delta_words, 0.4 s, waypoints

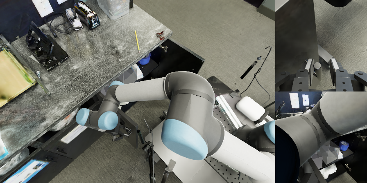R -65 975 236, 62 79 -5, -9 0 -100, 25. Camera 1231, 0 89 45, 100 0 0

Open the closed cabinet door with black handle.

R left 11 up 10 near 5 cw 2 open 1
